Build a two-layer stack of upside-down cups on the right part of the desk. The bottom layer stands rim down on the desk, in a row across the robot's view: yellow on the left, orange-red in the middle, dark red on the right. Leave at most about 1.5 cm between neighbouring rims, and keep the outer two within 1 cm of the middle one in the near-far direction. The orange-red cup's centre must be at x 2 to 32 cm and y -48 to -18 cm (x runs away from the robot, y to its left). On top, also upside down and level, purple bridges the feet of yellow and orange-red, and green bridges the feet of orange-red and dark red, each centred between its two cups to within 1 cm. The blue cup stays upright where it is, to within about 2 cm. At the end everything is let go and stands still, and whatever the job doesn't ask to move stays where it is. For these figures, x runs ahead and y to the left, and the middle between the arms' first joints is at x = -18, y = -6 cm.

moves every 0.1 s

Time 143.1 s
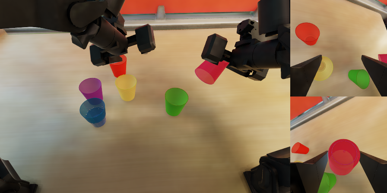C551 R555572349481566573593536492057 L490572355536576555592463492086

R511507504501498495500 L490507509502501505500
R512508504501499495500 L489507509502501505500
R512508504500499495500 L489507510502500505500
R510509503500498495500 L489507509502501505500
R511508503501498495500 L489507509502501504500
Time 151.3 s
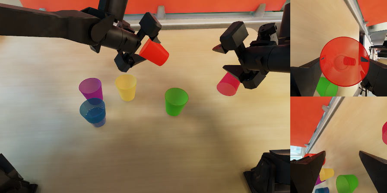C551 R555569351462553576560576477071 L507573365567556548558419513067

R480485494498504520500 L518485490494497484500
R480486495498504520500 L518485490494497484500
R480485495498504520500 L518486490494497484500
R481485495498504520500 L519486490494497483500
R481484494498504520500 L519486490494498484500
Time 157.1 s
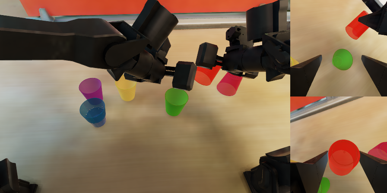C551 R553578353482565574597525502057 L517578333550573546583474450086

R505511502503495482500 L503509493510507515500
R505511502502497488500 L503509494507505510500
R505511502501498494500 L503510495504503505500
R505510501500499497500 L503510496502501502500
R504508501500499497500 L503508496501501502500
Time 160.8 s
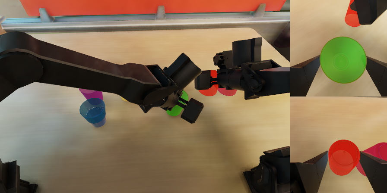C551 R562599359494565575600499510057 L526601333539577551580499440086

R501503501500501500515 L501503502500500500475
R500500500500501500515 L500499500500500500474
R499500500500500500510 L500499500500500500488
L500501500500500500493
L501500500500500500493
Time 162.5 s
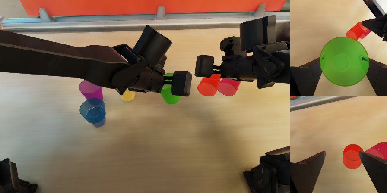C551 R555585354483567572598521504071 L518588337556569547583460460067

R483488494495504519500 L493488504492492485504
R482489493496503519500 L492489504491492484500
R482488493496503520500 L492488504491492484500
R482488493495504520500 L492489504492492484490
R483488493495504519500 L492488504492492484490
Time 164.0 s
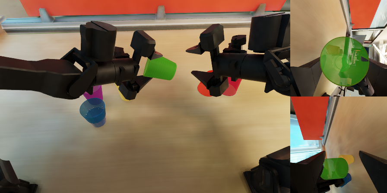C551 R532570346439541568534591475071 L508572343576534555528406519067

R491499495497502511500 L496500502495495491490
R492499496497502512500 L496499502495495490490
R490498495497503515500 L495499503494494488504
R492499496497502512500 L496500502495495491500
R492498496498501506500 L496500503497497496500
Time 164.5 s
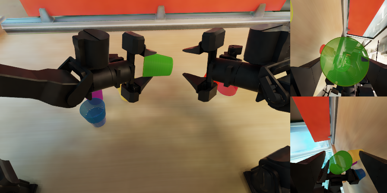C551 R527569344434531569513594470071 L506571344576527560511405529067

R492498496499501503500 L495500503499498497490
R490499495499500503500 L494500503499499497490
R491499496499500503500 L495500502499499497490
R491500495499500503500 L496500502498499498504
R493500496 L496499502499499498500
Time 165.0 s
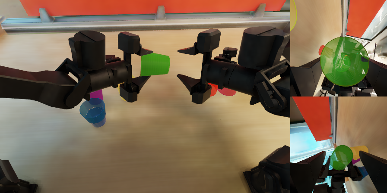C551 R523568342433529569508594468071 L504571345575525561506405531067

R494500497499501502500 L496500502499499498500
R494499498 L496500502499499498490
R495500498500501502500 L497500501
R496499497500500502500 L498500501499499499490
R496501497499500502500 L498500501499499499504
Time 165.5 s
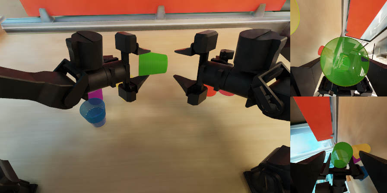C551 R521568341433527569505594468071 L503571346575524561503406533067

R496500498 L497499502
R495500498500500502500 L497499502500499498500
R495499498 L498500501499499498490
R496499498499500502500 L498500501
R496500498 L498500501
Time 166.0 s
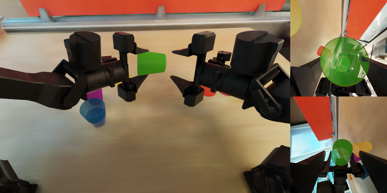C551 R518567340433526569502594467071 L502571346575523562501406534067

R496500498500501502500 L498500501500499499504
R496499498 L498500502500499498500
R496500498499500502500 L497500502
R497500498 L498500501499499499490
R498500499
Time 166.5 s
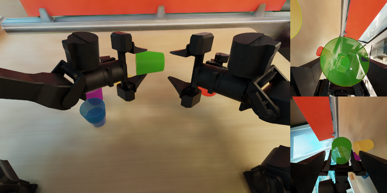C551 R517567339432525569500594466071 L501571347575522563499406534067

hold
L500500500500500500504
hold
R495501503 L503499497
R490502507501500500500 L506497494500500500490
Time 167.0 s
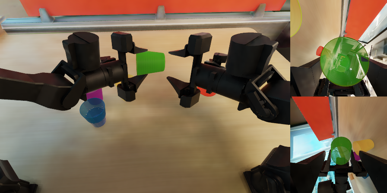C551 R515568340432525569500594466071 L502571346575522563499406534067

R488502509502500500500 L508497492
R493500506 L505498495
R494500505501499499500 L504498496500500499504
R493502507501499499500 L505497496
R495502505501499499480 L504498496
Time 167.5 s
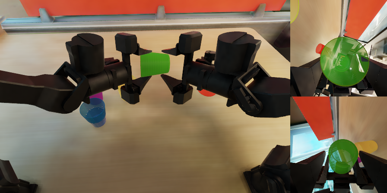C551 R512569343432524569501595468066 L504570343575522563499406534067

R498500501501499500480 L502499499500500500490
R500500500500500500490
R501500500500500500494
R500500500500500500494 L500500500500500500504
R500500500500500500494
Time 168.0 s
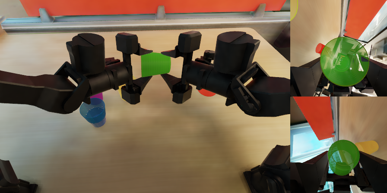C551 R511569344432524569501595468058 L505570343575522563499406534067

R500500500500500500504 L499500500500500500519
L499500500500500500519
R505500500 L494501499499500500512
R509500500 L489500497
R512500501 L485500497
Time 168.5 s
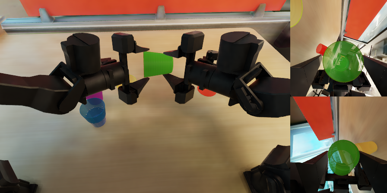C551 R514569344432524569501595468058 L502570343575522563498406535086

R511499500 L485501497
R507500500 L490501498
R509500501501500495500 L492501498502501505500
R513500502502499490500 L494500498503502510500
R516500502503498485500 L493501498505504515500
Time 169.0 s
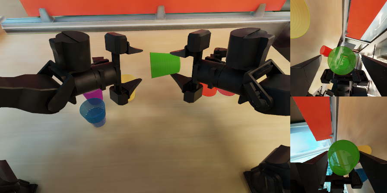C551 R519569344433529569510595470058 L497570342574527562507406533086

R515499503504498482500 L493502498505505518500
R509499502503499489500 L496501498503503512500
R509498502503498489500 L496501499503503512500
R512499502503498485500 L494502499504504515500
R515498503504498481500 L492503499506505519500
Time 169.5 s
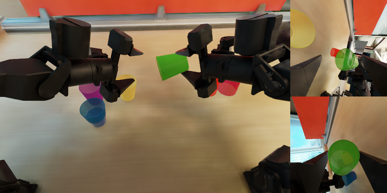C551 R525569345440542568536590476058 L494571341570542558534409525086

R515498503504498481500 L492504499506505519500
R516499504504498481500 L493504499505505519500
R515499504504498481500 L493504499505505519500
R515499504503498481500 L494504499505505519500
R516499505503498481500 L494505500505505519500
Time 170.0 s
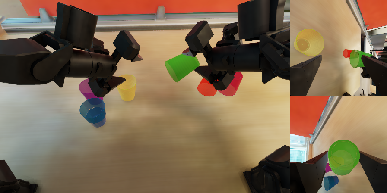C551 R532569347453556568564575483058 L490573340559558556563423514086

R510499503502499489500 L496503500503503512500
R509499502502499489500 L496503500504503511500
R512498503503498485500 L495505500504504515500
R509499503503498488500 L496504500503503512500
R510500503503498488500 L496504500503503512500
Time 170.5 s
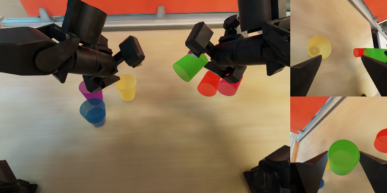C551 R537568348464562569580559488058 L488575340548567557579439505086

R513500504503499486500 L495506500504504515500
R516499504503498481500 L494506500505505519500
R516499504503498481500 L494506500506505520500
R516499504504498481500 L494506500505505519500
R515499505504498481500 L495506500505505519500
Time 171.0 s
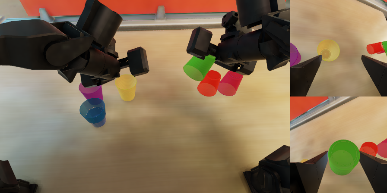C551 R545568350481567572594533494058 L485578340531575558594466493086

R515499504503499487500 L495507501504503513500
R515499504501499492500 L496507501502502508500
R515499504501500495500 L496508501501502505500
R515498504501499496500 L497507501501502505500
R515499504501499496500 L496508501501501505500
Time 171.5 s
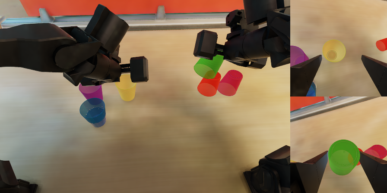C551 R552568352489567573598520496058 L483582340524576560597478489086

R515499504501500495500 L496506501501501505500
R514499503501500495500 L496508501501501505500
R514498504501500496500 L497507501502502504500
R510499503501499497500 L498506500501501503500
R509499502501499497500 L498505500501501503500
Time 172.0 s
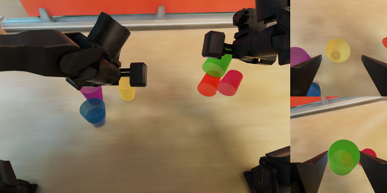C551 R558568353493567574599513498058 L481585341520577561598485487086

R510502502501499497500 L499505501501501504500
R511502503501500496500 L499506501501501504500
R509501503501500497500 L499505501501501503500
R508501502500500497500 L499504501500501503500
R508501502 L499504501500501503500
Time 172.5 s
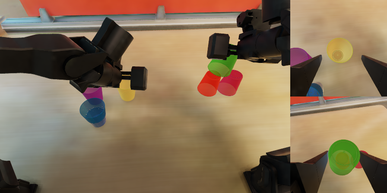C551 R563568354496566575600508498058 L481587341517577561598491485086

R508501501500500498500 L500503501
R506501501501499498500 L499504501501501502500
R506502501 L499503501
R505500501501500498500 L499503500500501502500
R504501501 L500503500500500502500
